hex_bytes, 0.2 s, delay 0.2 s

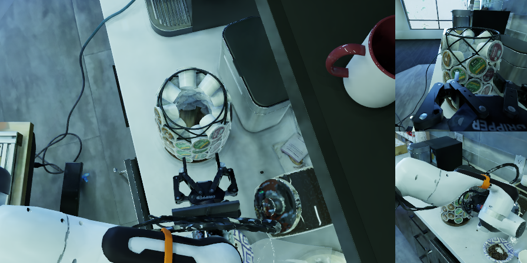R 8 948 204, -14 22 97, 99 1 14, 73. Camera 1157, 0 96 27, 100 0 0

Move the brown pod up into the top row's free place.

7FD72A81364F8188532CD
